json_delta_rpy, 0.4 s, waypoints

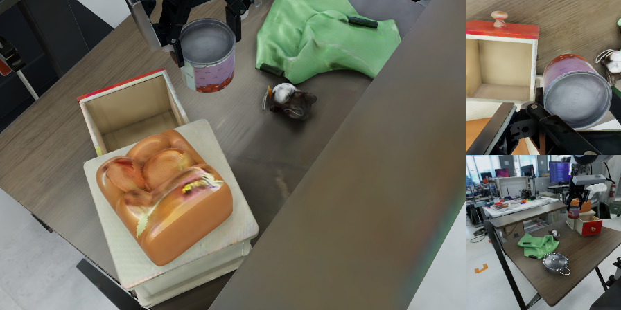R 678 9 166, 11 -4 -99, 31 95 -1, 67. Camera 923 -218 562, -30 33 -89, 74 68 0

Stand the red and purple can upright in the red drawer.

{"arm": {"position": {"x": -27.5, "y": -78.4, "z": -4.9}, "rotation": {"roll": 0.5, "pitch": 0.6, "yaw": -4.6}, "grip": 0.30}}
